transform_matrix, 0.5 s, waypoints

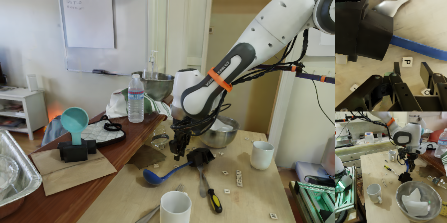R 555 -134 58, 2 -1 -100, 30 95 0, 36. Camera 416 598 514, 24 -91 -34, -96 -27 4
matrix: -0.953 0.303 0.024 0.555 0.303 0.953 -0.012 -0.134 -0.027 -0.005 -1.000 0.058; gripper: 0.036

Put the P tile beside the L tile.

matrix: -0.950 0.312 -0.003 0.565 0.312 0.950 0.006 -0.137 0.005 0.005 -1.000 0.046
